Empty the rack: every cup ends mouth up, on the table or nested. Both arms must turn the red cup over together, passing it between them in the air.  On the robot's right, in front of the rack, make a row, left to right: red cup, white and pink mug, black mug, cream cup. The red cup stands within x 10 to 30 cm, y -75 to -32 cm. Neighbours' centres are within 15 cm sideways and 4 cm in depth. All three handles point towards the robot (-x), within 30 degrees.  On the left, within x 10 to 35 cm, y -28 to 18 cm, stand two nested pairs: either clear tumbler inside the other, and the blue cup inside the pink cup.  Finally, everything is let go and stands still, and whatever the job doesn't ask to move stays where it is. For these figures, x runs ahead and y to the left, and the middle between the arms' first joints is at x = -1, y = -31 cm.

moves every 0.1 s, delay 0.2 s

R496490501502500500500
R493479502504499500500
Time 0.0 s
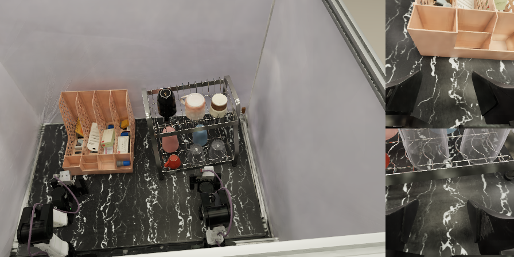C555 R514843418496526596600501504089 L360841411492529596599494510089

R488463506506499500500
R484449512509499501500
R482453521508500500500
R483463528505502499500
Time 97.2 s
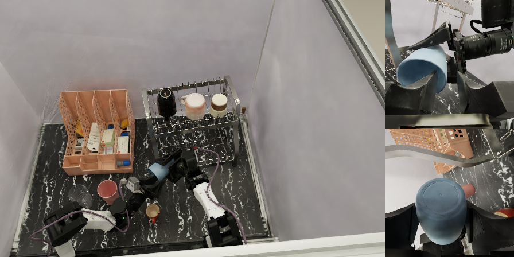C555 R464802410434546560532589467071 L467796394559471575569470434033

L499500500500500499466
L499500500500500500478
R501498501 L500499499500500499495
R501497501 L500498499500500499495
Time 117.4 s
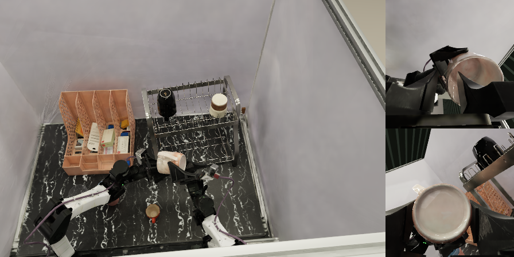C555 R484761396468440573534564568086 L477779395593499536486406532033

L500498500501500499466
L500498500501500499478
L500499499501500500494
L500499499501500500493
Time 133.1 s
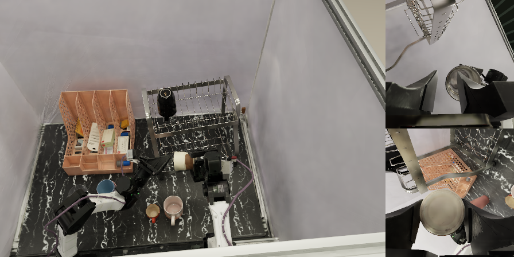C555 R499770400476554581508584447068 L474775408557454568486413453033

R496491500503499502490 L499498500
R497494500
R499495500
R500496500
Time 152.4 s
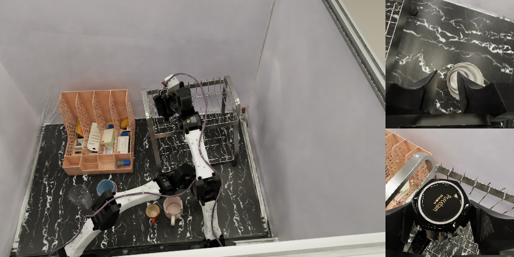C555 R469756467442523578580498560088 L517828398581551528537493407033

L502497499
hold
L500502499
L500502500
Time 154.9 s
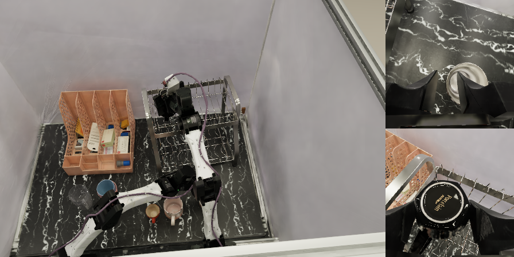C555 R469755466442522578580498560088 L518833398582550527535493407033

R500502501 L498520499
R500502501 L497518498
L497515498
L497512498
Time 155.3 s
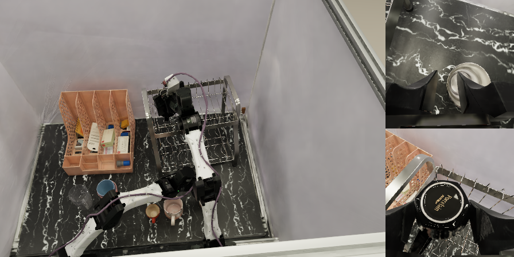C555 R469755466442522578580498560088 L518835398582550527535493407033

L497511498
L497511498
L497510498
L498506499
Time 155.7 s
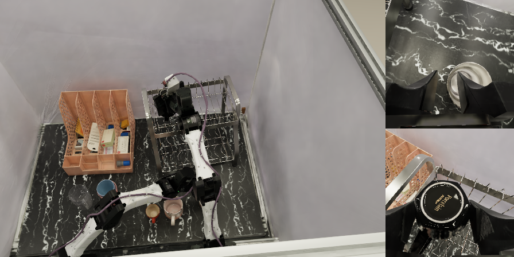C555 R469755466442522578580498560088 L518837398582550527535493407033

hold
hold
L500500500500500500466
L500500500500500500466
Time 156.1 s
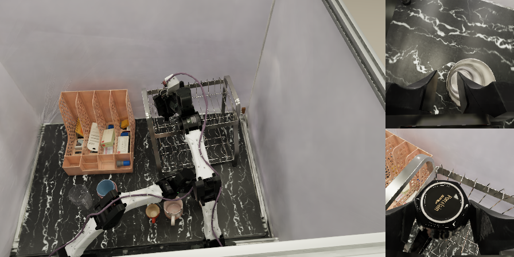C555 R469755466442522578580498560088 L517839398582551527536493407033

L500500500500500500478
L498503500500499501490
L498503500500499501490
L498503500500499501490
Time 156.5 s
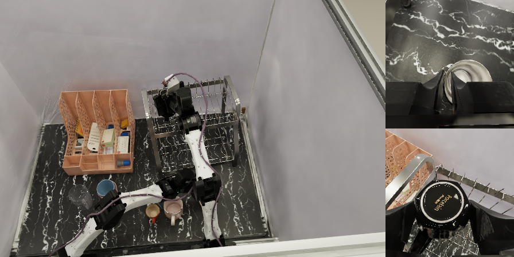C555 R469755466442523578580498560088 L518838398582550527535493407010

L498503500
L498502500
L498503499
L498503499
L498503499
L498503499
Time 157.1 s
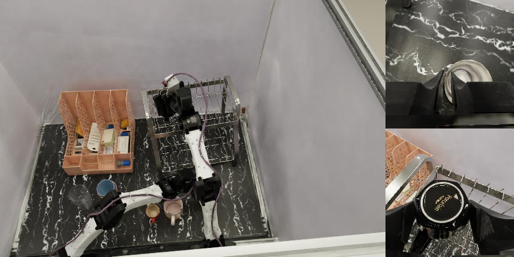C555 R469755466442523578580498560088 L518838398583549527535493407010

L498503499
L498503499
L497503499
L497503499
L497503499
L498503499
L498503499
L499499499
L500494499
L503492498
L506489498
L511488497
L517486495
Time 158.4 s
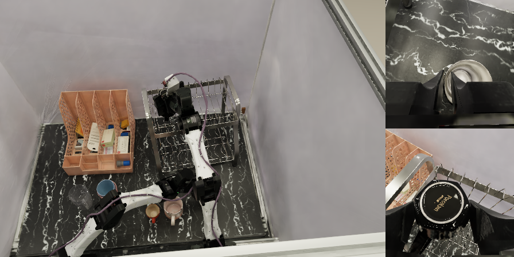C555 R469755466442523578580498560088 L518838398582550528536493407010

L524485494500502497490
L528485493501503496490
L529487492501503495490
L528488492501503494490
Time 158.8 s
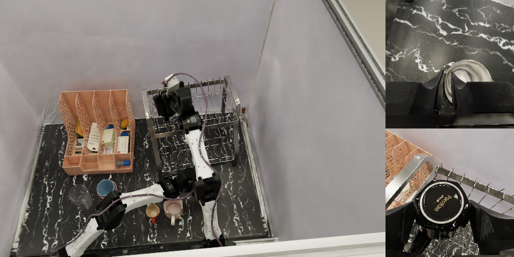C555 R469755466442523578580498560088 L518838398578555530539494408010

L524489493501502494490
L521491494500502494490
L520494495500502494490
L519494495500502494490
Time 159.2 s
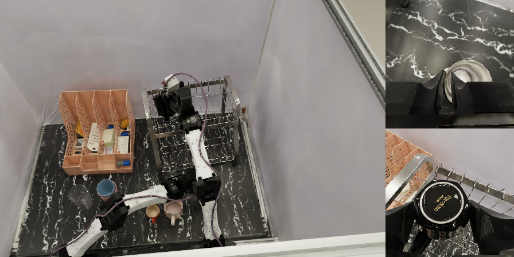C555 R469755466442523578580498560088 L522838397578555529538495408010

L518497494500502495490
L518500494500502495490
L517500494500503495490
L516499494500503495490
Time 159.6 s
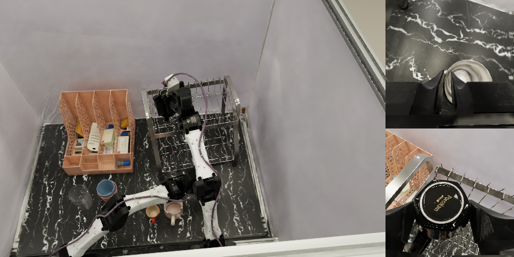C555 R469755466442523578580498560088 L523838397579554530538495408010

L515499494500503496490
L515499494500503496490
L514499494500503496490
L514500494500503496490
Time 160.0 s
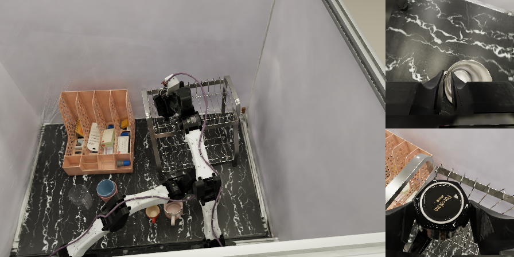C555 R469755466442523578580498560088 L524838397579554530538495408010

L512500494500502496490
L509500495500502497490
L506500496
L503500497
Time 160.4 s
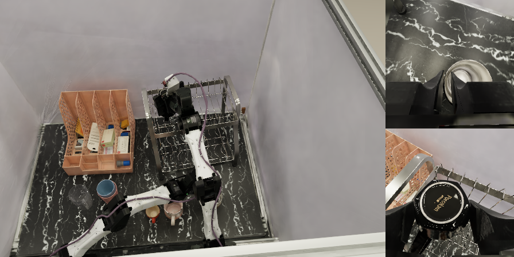C555 R469755466442523578580498560088 L526838397580552530538494408010

hold
hold
hold
L499501499499501500524
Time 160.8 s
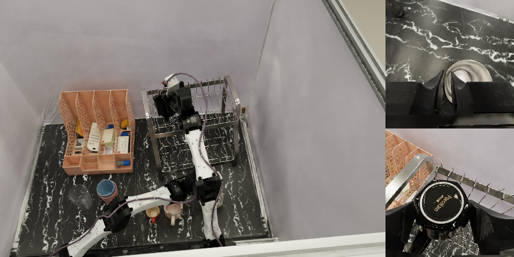C555 R469755466442523578580498560088 L528838396581551529537494407010

L499501499499500500524
L499501499499500500522
L499495501
L498489503
L497484503501499498500
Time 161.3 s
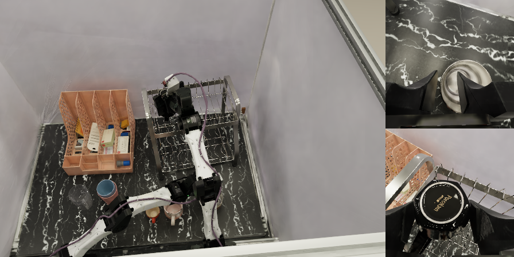C555 R469755466442523578580498560088 L528840395581551527536493407033

L497477503501499497500
L497470503502499496500
L497461503502499495500
L497451504503498493500
L497443504504498492500
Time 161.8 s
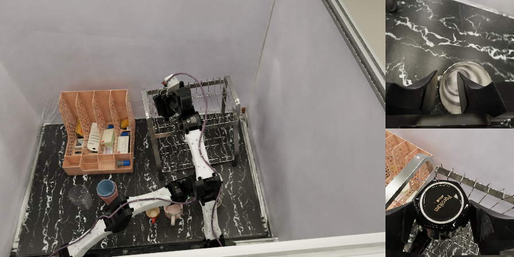C555 R469755466442523578580498560088 L528841395581552527535493407033

L497436505504498491500
L498437505504498491500
L499444506504498492500
L499451506504498492500
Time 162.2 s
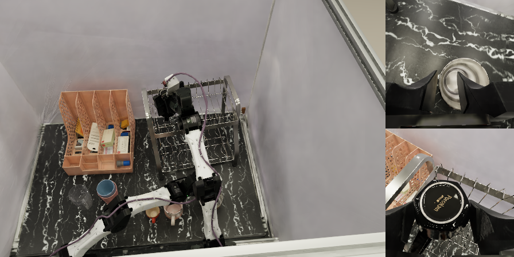C555 R469755466442523578580498560088 L527838394581552527535493407033

L499456506503498493500
L499456506504498493500
L499456506504498493500
L499457506504498493500
L500464505503499494500
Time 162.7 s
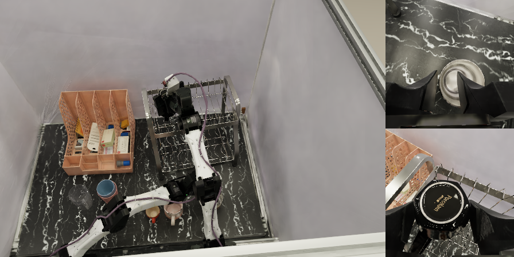C555 R469755466442523578580498560088 L527835394582551527535492407033

L500477504502499496500
L500494503
L500506503
L500509503
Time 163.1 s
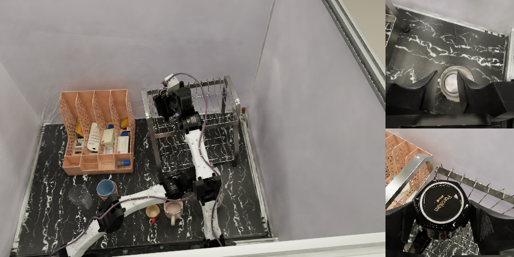C555 R469755466442523578580498560088 L527823394585545529535493407033

L501509503
L501508503
L501508503
L501508503
L501508502
L501507502
L501507501
L501505500
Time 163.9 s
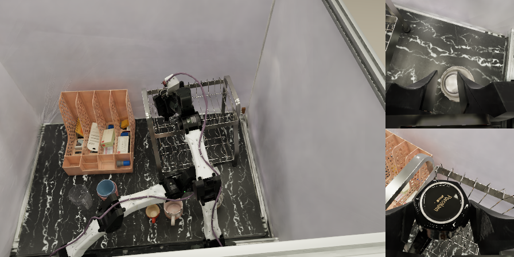C555 R469755466442523578580498560088 L527823394585545529535493407033

L501502500
hold
L501497500
L501496500
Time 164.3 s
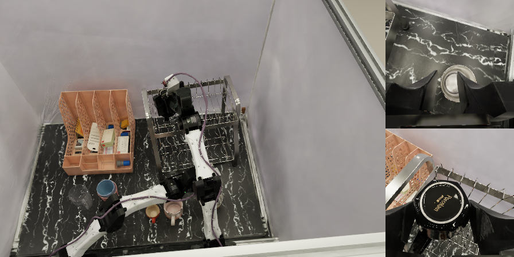C555 R469755466442523578580498560088 L527826395584546529535493407033

L501497500
L500497500
L500497500
L501497500
L500497500
L500498500
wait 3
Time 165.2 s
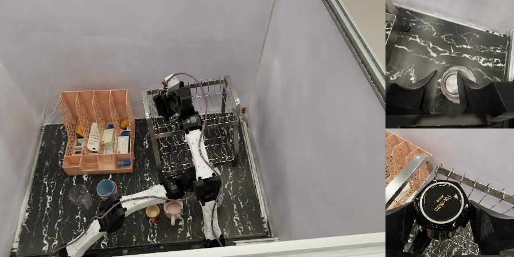C555 R469755466442523578580498560088 L527825395585545529535493407033

R500500500500500500460
R500500500500500500460
R500499500500500501460
R500499500500500501460 L499500500
R500499499500500501460
